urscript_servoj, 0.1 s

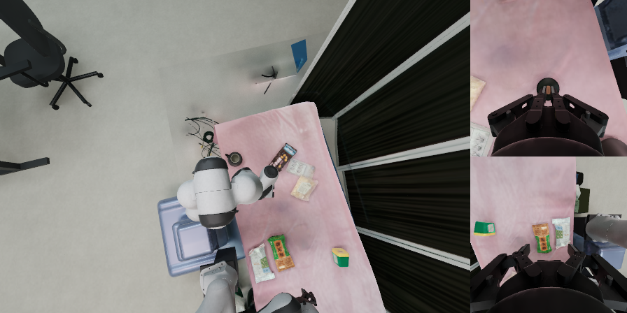R joints 0 -41 0 -154 0 112 45, 321 -249 314, -2 0 -100, -100 0 2, 85. L joints -36 -1 33 -167 -40 160 94, 311 225 56, -4 -24 -97, -97 23 -2, 10. Camera 140 240 1273, 3 18 -98, 99 -17 0
servoj([0.0081, -0.7224, 0.0008, -2.6957, 0.0028, 1.9495, 0.7866]) # right
rq_move(0) # right
servoj([-0.6318, -0.0252, 0.5740, -2.9157, -0.7066, 2.7899, 1.6410]) # left
rq_move(226) # left

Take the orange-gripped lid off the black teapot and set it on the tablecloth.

servoj([-0.6354, 0.0413, 0.5593, -2.9006, -0.7579, 2.8205, 1.6772]) # left
rq_move(255) # left
